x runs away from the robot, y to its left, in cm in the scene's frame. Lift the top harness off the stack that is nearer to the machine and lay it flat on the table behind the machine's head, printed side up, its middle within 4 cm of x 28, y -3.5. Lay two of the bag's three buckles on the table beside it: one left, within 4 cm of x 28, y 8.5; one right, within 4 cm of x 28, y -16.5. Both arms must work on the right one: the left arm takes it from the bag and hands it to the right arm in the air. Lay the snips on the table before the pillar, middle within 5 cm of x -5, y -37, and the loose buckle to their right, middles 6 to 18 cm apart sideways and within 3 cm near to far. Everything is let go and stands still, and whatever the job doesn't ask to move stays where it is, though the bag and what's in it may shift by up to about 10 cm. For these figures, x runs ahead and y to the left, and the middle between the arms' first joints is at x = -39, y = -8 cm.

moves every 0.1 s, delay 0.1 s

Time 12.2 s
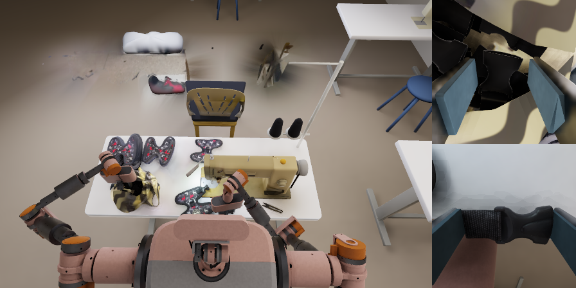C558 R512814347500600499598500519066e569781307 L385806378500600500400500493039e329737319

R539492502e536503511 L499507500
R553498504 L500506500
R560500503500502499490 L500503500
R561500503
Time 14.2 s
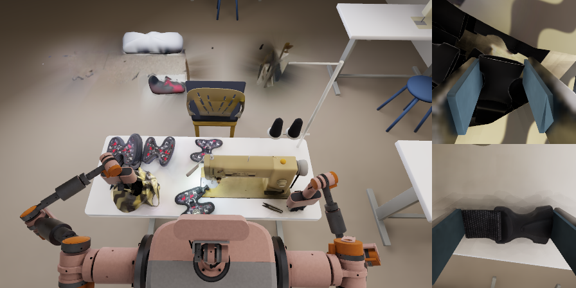C558 R601817353499600499599501516066e636779289 L385809378500600500400500493031e329738318

R500500500
hold
R500500500500500500514 L500497498496500501490
R500500500500500500512 L499495496492500501490
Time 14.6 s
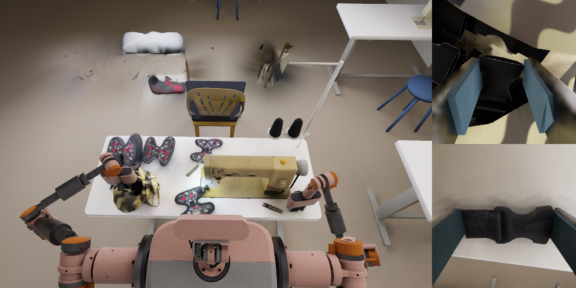C558 R601818353499600499599501516069e636779288 L385809378500600499400500493031e329738319

R500500500500500500507 L500494495491500501490
L500493495491500501490
R500487498 L500488487491500501490
R499473496 L498483478491500501490
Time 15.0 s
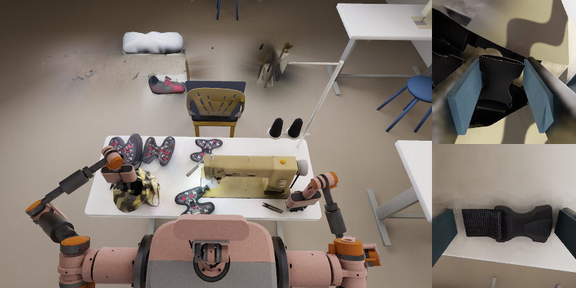C558 R601817353500600498599501516079e636779289 L384806375498599486400497494031e332737324

R489473498 L509475481497503500490
R480479498502500500500 L519469487502506498490
R463488498502500501500 L534469489505510496490
R450496498502501501500 L546471489507512496490
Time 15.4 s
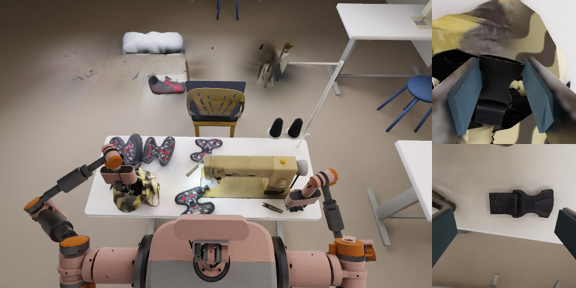C558 R595808351500600499599501515079e632779294 L390796368498598483400498500031e333736326

R441498498503501501500 L556483488506515497490
R438497498503501500500 L560495487505517497490
R437495498502504500500 L562499486504517497490e546532522
R438493499502508500500 L563499485504517498490e554535521
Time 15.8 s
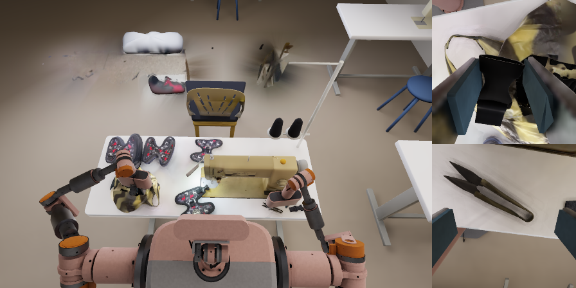C558 R571807351499600503599500511079e615783301 L412790362500600491402502521031e343740334

R438489500501513501500 L564499486504517497490
R438487501501516501500 L564499486503517497490
R439484502501519501500 L563498485503517497490e564528512
R439482502500522501500 L562498485504517498490e568531505
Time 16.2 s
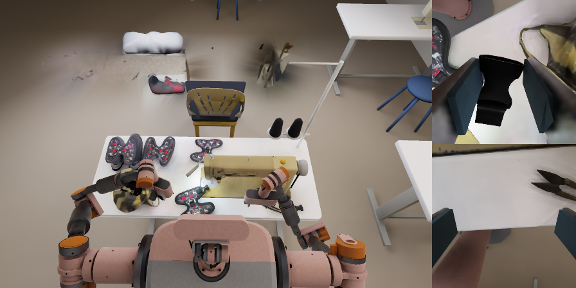C558 R546803352500600505599501488079e591783307 L438789356502600496411503545031e366750342

R439481501497525502492 L564499484504516497490
R440480500495527504492 L564499485504517497490
R441478500492529507487 L560499487504516498490e560513499
R443477499490531509488e467477518 L558499487503515498490e561515492
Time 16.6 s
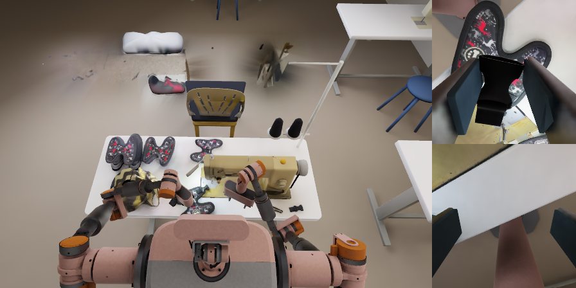C558 R522795353498600500586502449068e566778311 L464789351505600502424502565031e391758344

R447477499490530510486e492478533 L547499488502511498490
R453479501491526509489 L535499491502508498490
R464484501492520506491 L518500495501504499490e524512486
R473488501494514505493e503488519 L505500497e514511487
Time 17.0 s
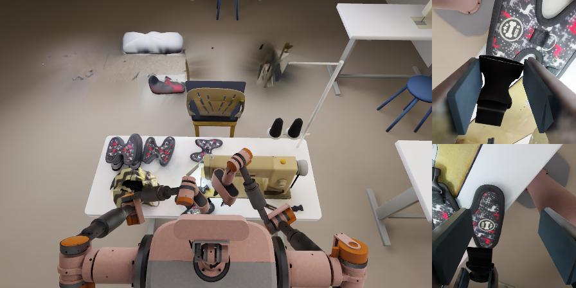C558 R501786353482598490554501416050e559770320 L481789346508600504435502576031e408762341

R487494501498507503500
R498499501
hold
hold
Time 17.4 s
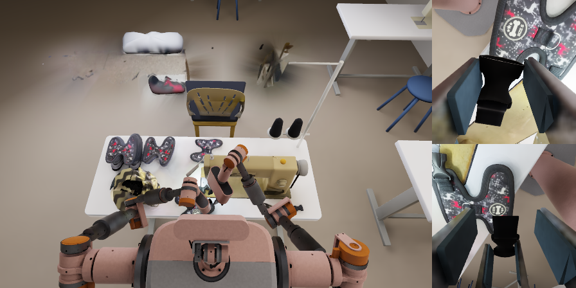C558 R496783353477597489546500411046e559767324 L482789346508600504435502576031e411764338

hold
R496505498
R493509497
R492511495e508501504
R492511495e511500507
R497507498500500499460
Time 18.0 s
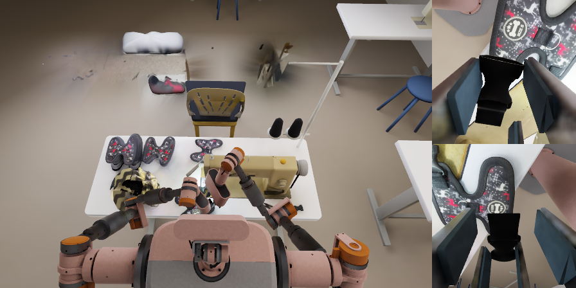C558 R493787351477597488545500411046e560768324 L482789346508600504435502576031e411764338

R500502500500500499460
R500500500500500500475
R500500500500500500477
R500500500500500500477
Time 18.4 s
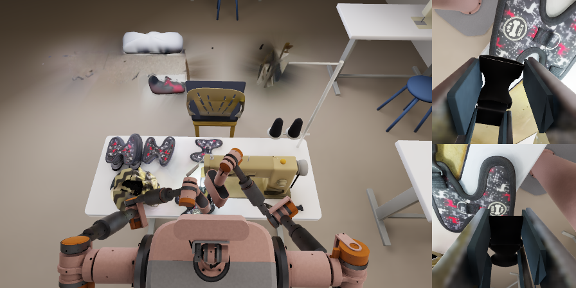C558 R492788351477597489545500411024e562768325 L482789346508600504436502576031e411764338

R500500500500500500477
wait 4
L500500500500500500516
L500500500500501500516
L500500500500500500509
hold
hold
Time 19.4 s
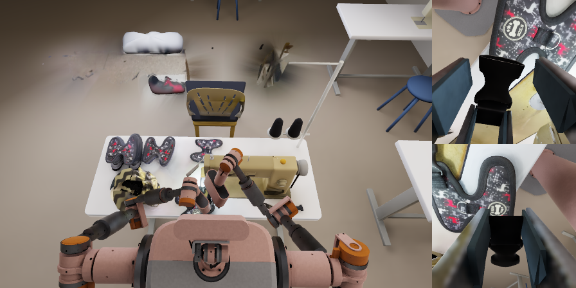C558 R492788351477597489545500411024e562768325 L482789346508600504436502576047e411764338

hold
R511492506 L489499494
R522484511 L476497488
R531471517501504501490 L464498494500499500500
R535460520502507501490e522484527 L456499502499497501500e474514486
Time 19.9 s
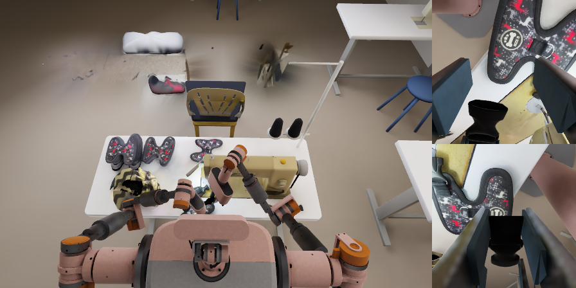C558 R498784354478597489545500411024e564766328 L475788344508600504435502576047e407766337

R532452522504514502490e518480528 L450500513499494502500e470512486
R528447523506519502490 L447502521499491501500
R521449523506526505490 L444502525499491502500
R516453525505531507490 L444501525499491502500
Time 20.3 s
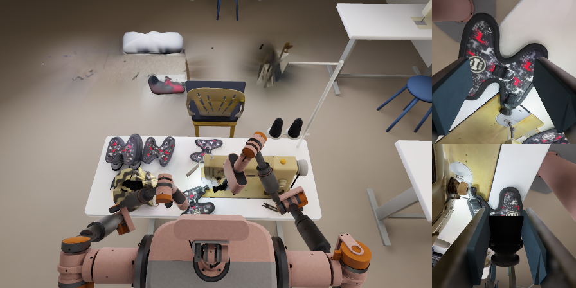C558 R511764363474597500521506402024e570759337 L454788350505600503429501570047e392769333

R513465535504529507490e506484515 L444501525498491502500e455494494
R511476546502527506490e509485515 L444501525499492502500e455492492
R511488556500523504490 L444501525499491502500
R510496561499519503490 L444501526499491502500
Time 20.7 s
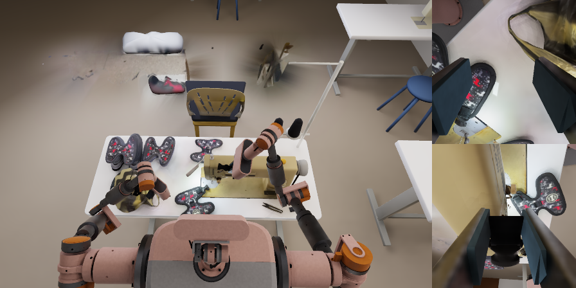C558 R517751378469594516479510403024e571753343 L431789360502600502422501562047e374766331

R510500562498518503490 L444506525499492501500
R510500562497518503490 L444511523499492501500e449479487
R510508560497517502490e496485508 L449521519499494501500e449478483
R510516558497516501490e493487506 L453529515
